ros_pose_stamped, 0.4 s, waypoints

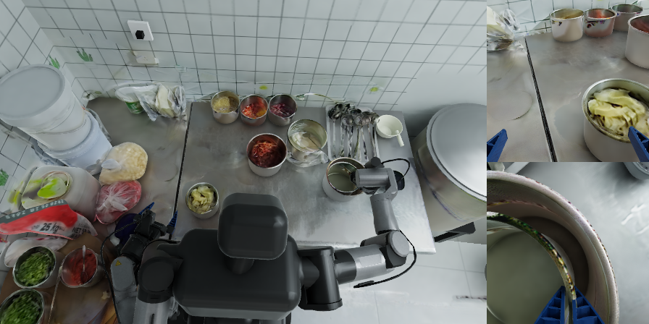R 425 -520 103, 29 -16 -94, -64 -77 -7, 6. L 239 319 203, 92 -26 -30, -28 -96 -2, 101. Camera -102 -18 1311, 46 2 -89, 5 -100 0
right_pose: {position: {x: 0.4254, y: -0.5196, z: 0.1031}, orientation: {x: 0.925, y: -0.340, z: 0.167, w: 0.023}}
right_gripper: {position: 0.0056}
left_pose: {position: {x: 0.2387, y: 0.3194, z: 0.2031}, orientation: {x: 0.796, y: -0.120, z: 0.589, w: 0.074}}
left_gripper: {position: 0.1010}

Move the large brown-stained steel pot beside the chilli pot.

right_pose: {position: {x: 0.4228, y: -0.5217, z: 0.2061}, orientation: {x: 0.925, y: -0.336, z: 0.179, w: -0.002}}
right_gripper: {position: 0.0000}
